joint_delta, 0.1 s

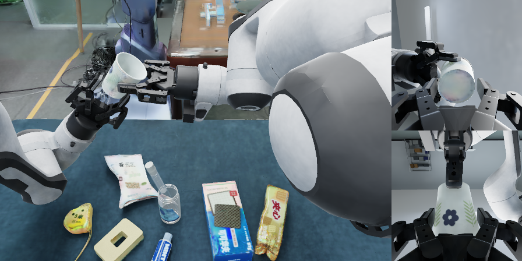R joints 28 21 -17 -113 107 90 2, 569 131 389, -1 99 12, -100 -1 0, 64. L joints 19 44 -5 -109 -104 45 4, 572 169 358, 1 -67 74, 0 74 67, 60. Camera 9 -23 747, 73 0 -68, 0 -100 -1

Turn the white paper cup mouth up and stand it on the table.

R488490482508464507525500 L501515506509509492506499
